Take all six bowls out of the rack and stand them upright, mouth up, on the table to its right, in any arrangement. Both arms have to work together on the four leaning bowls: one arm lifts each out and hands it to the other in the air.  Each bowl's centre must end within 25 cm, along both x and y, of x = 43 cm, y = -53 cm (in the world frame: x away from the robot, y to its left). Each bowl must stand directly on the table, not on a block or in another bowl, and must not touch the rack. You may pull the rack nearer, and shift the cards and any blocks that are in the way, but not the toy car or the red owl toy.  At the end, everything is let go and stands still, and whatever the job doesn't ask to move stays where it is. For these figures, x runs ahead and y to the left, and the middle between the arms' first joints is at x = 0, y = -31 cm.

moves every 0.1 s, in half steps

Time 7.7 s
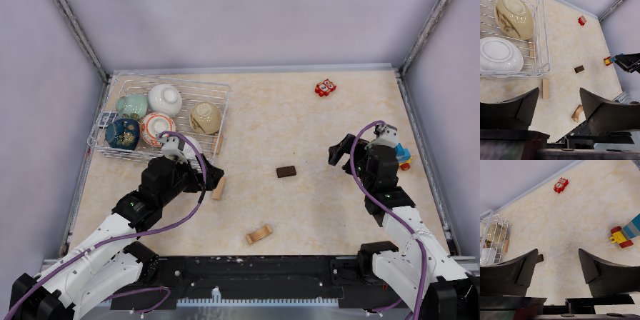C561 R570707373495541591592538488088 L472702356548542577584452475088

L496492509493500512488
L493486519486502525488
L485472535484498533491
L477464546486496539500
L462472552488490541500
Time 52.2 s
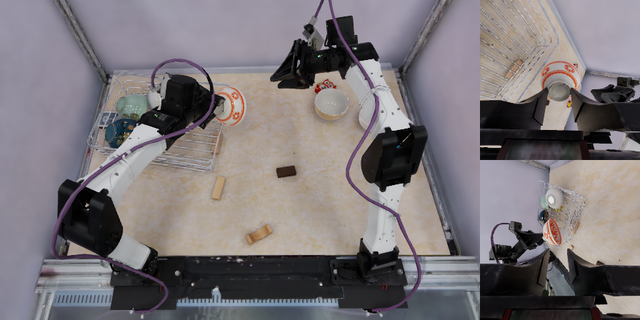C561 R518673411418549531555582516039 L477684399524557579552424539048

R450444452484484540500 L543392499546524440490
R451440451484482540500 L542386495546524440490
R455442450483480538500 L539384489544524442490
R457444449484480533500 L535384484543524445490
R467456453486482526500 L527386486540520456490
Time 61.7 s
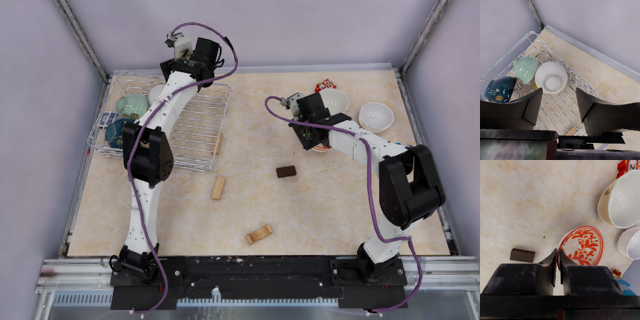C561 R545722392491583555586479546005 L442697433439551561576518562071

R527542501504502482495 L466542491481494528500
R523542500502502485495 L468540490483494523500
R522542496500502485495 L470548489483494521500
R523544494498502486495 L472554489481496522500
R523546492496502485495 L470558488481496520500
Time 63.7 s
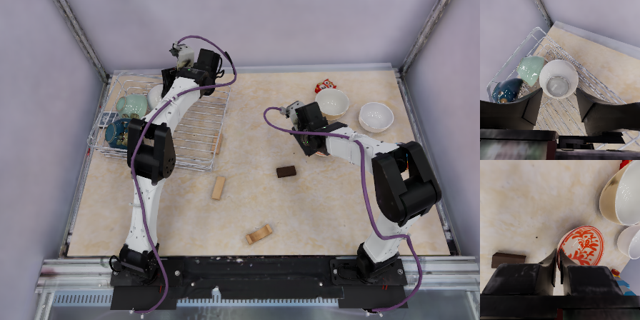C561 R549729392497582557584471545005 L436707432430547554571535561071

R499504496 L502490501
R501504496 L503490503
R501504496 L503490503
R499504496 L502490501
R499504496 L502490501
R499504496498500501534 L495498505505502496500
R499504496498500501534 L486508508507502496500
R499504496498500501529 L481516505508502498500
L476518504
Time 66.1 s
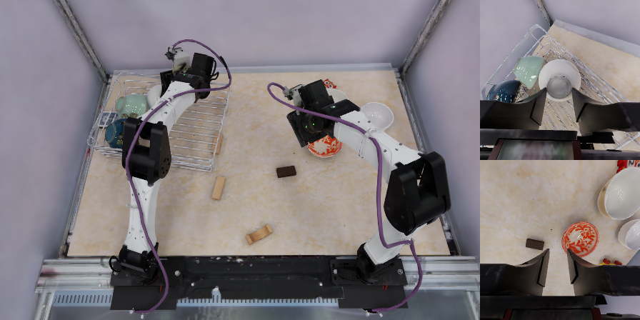C561 R542709387485586549589490544038 L433710432431547555572534561054

R445400494501502543500 L512468497
R445402496501504543500 L514446490499500502490
R447404496501502543500 L514428484497498505490
R448406498501504543500 L515412477496498507490
R450410499501502543500 L516408475496498507490
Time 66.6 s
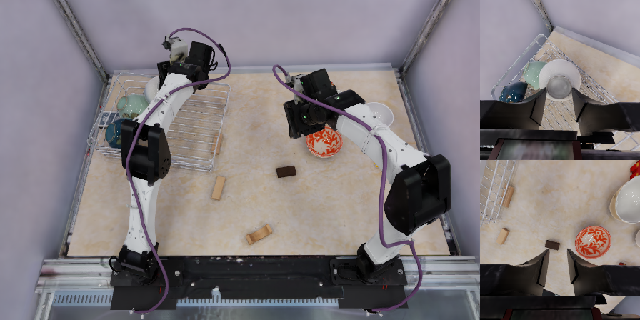C561 R533701387470583547591510540038 L434699433433548556573532560054

R450414499501502543500 L531420477501502496490
R451414503501502543500 L547430481506506484490
R454416506501504543500 L552458478507508471490
R458416512502504545500 L553468473507508463490
R459418515502504545500 L551472467507508459490
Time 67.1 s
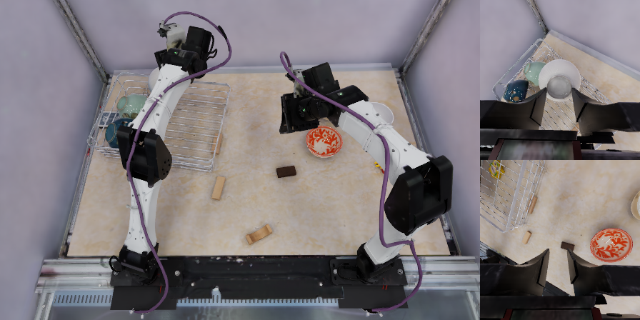C561 R526695386456579543588530536038 L439687431442554561579518559054

R460420519502504545500 L551466465510508454490
R456418522504502545500 L551468465510506454490
R455420525504502545500 L551478465508506452490
R457424526504502545500 L552488469508506452490
R458428528502500545500 L554500469503506451490
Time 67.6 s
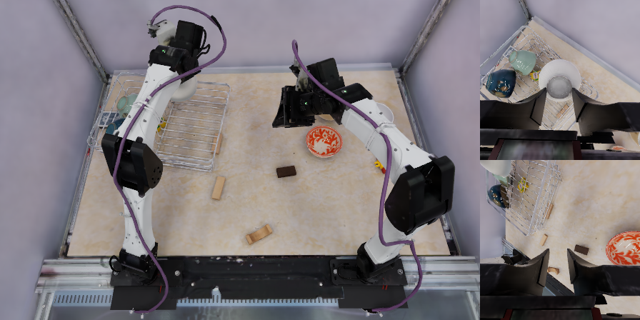C561 R520689387442570541582549530038 L447681425461564566583493556054

R460430529502500545500 L555496475507506450490
R462432529499498544500 L555488483511506449490
R464432526499498544500 L553484488515506448490
R466432526499496544500 L552478492517504448490
R468430525499496544500 L553478498521506447490
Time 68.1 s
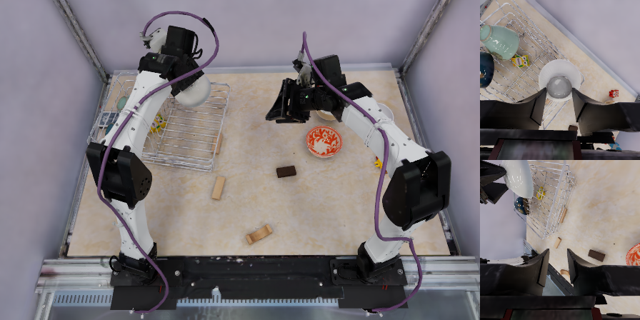C561 R515685390430560538570567523038 L454680419482570569579469552054

R471432524499494544500 L556478501521506449490
R473432522499494542500 L555478506523508448490
R475434521499494542500 L556474510525508448490
R476432519499492542500 L555474512528508449490
R478432518497492542500 L553474511530510448490
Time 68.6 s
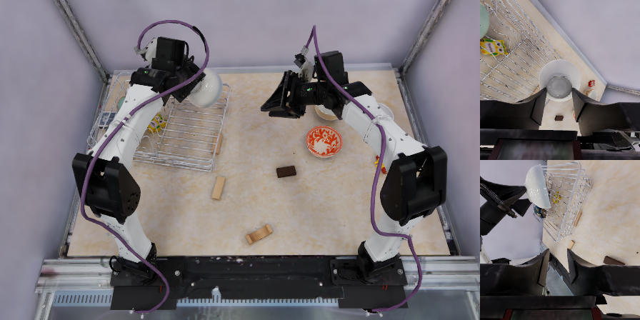C561 R511680393419547535555581518038 L461679416503566575569445546054

R482434517496490540500 L554470508531510448490
R483436515495490541500 L553466506531510448490
R485434514496488538500 L556460501534512449490
R487430514496488538500 L559454496536512449490
R491430511496486538500 L559450490536514449490
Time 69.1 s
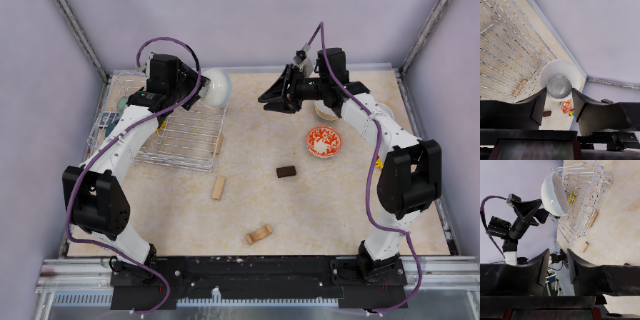C561 R508676396411534530538592510038 L466680412521554581554424537054

R493426512496486538500 L560446484535516447490
R495420512496484538500 L562440477535518447490
R496420509497484536500 L564440470533518447490
R498420509497482534500 L562442460532520450490
R498416509499482534500 L560444455532522450490
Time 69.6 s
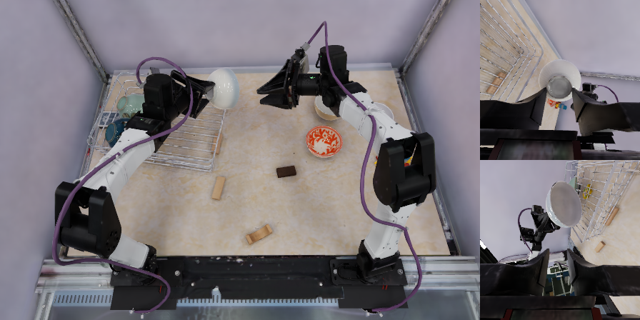C561 R507671398405520522521598500038 L472677405536536586535409524054

R503416510502484531500 L559452449527522455490
R504422507505484526500 L557454449524522460490
R506430507506486521500 L552456455522520465490
R507438504509488516500 L542460470520516474490
R507444502510490514500 L536466474517514477490
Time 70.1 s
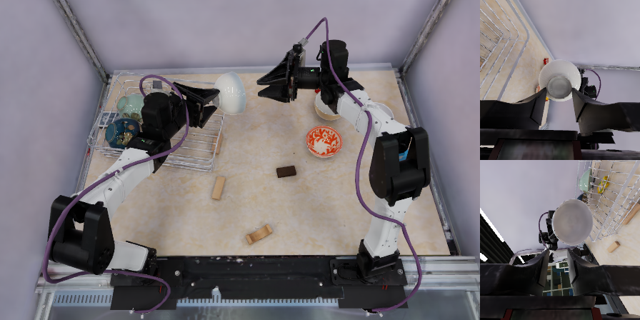C561 R506665400402510516509599495038 L476674397547522585520403515054

R509448502511490511500 L533472477514514482490
R507450502511492509500 L531478475512514482490
R507452504511492509500 L530480473512514484490
R509454504511492509500 L530482473512514484490
R509456504511492509500 L532482473510514485490
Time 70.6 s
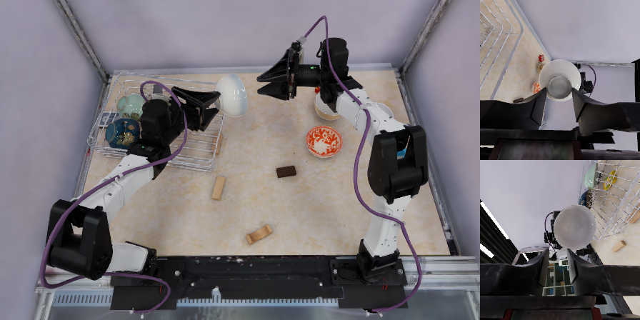C561 R506663400401507513506600493038 L478673394550517585515402511054

R509458504510494508500 L531482475510514485490
R509458502512494507500 L528480480509512487490
R509460502514496506500 L525482485509510489490
R509460502514496505500 L524484489508510492490
R509464502514496505500 L525486491508508492490
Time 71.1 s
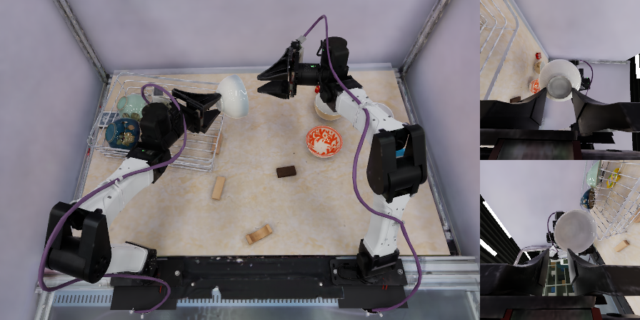C561 R506662400401505512504600492038 L479672392552514584512401510054

R509466502514498505500 L523488492506508492490
R508472500511498503500 L523490492506508492490
R506482498509498502500 L519492493505508495490
R501488498 L512494497503504497490
R499494498 L506498500
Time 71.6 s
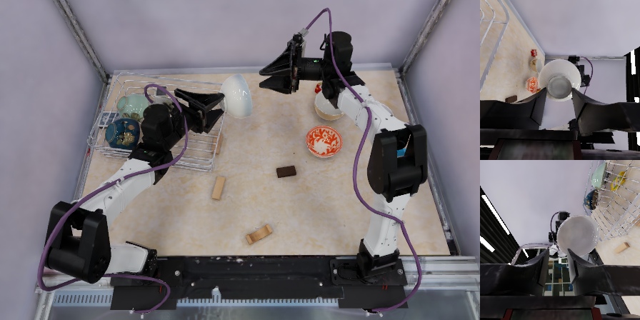C561 R507658401401503511502600497038 L481670391556510583509401506054

L503504503
L501506504
L499508504
L499510504
L499508504
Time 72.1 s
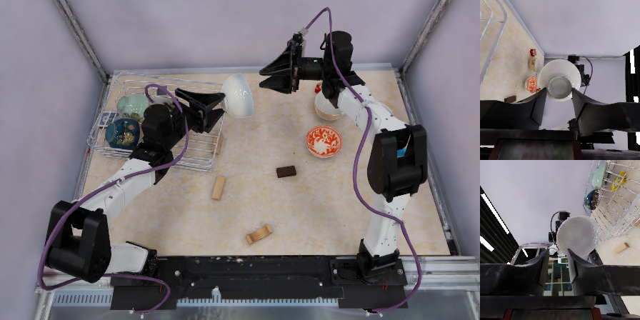C561 R507658401401503510502600498038 L482670391556510582509401506054

L499506502
L499504502
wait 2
R478502502498504499500
R455502502499508496500
R431502498499508496500
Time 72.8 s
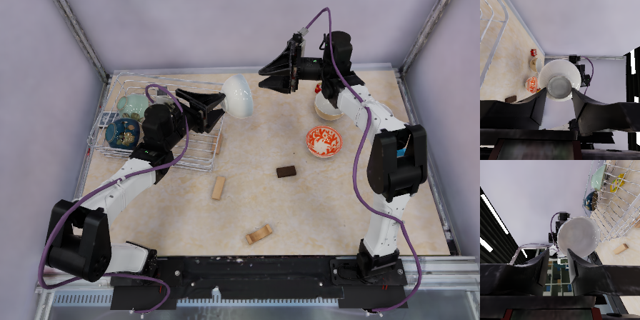C561 R505658401401503512503600499038 L482671391556510582509401506054

R414502495501508496500
R414500490501506496500
R426504495499506496500
R455508504497508497461
R476508511497508497461
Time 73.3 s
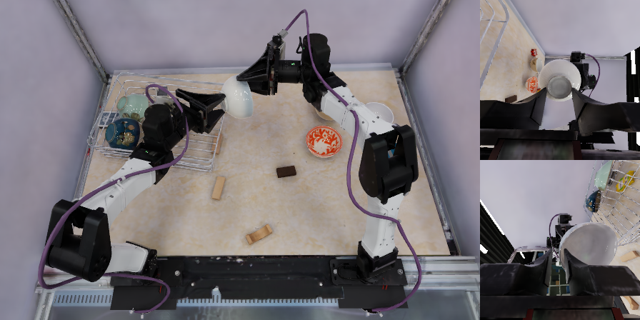C561 R492657398401505512505600500015 L482671391556510582508401507054

R489508511497506497475
R490504509498506499494
R490504509498506499494
R492504508498506499494
R492504508 L500502500501502504521
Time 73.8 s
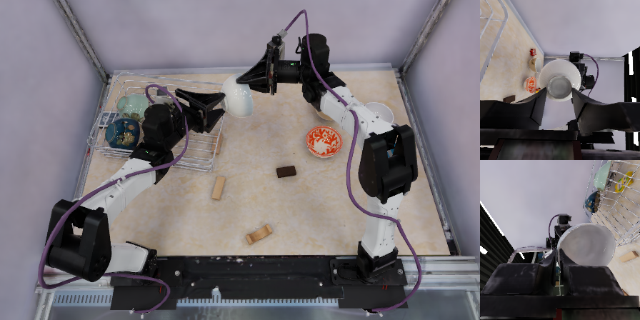C561 R492658398401505512505600500006 L482670391556510582507401507054

R492504508 L500502500501502504521
R494504508 L500502500501502504520
R498496499500498500495
R502482491505494503495
R503474487507494504495
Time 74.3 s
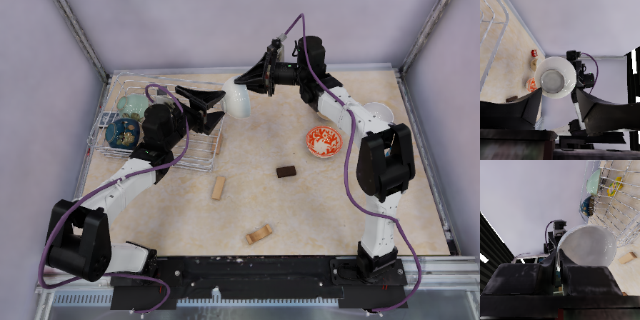C561 R491662401402509518508600495005 L482671391555510583510401506073

R503476487507494504495
R502498493511496495495 L486510494498504507500
R502516501515502488495 L468520488496506518500
R505538511517506479495 L457532485496512532500
R507560517517510471495 L450534483499516542500
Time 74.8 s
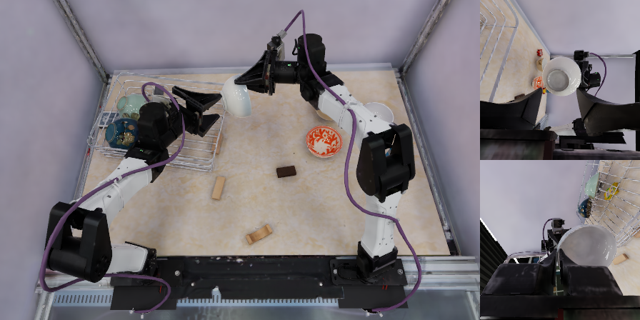C561 R491661401402510517511599502005 L478673391557515581516402508073

R510574522517512464495 L457530479503522549500
R513582524516512460495 L462532475502526551500
R516586521516510458495 L463534471502530553500
R517592518515508457495 L461532469502530551500
R521594515513506455495 L456534466501532549500
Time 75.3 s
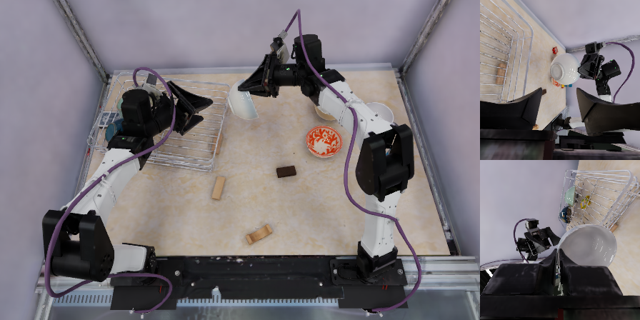C561 R493671404407527525531594513005 L470676390560529575543410501073

R522592513513504455495 L454536467499532550500
R524586512513502455495 L447540467497534549500
R527580509513500455495 L445542467497534549500
R530576511513500455495 L441546466494532547500
R530572512513500455495 L441546464492532546500
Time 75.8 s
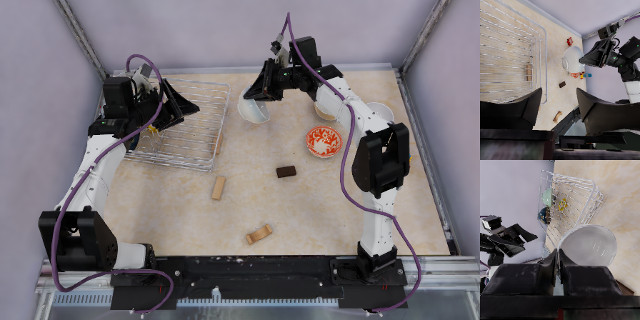C561 R497684407417547530554581522005 L458677388560545566568428487073

R531572514513500455495 L438544463491532544500
R531572514513500455495 L434542462491532542500
R533572516513500455495 L431544459488532541500
R535572515513500455495 L430544455486532541500
R538568519513498455495 L430542455486534539500
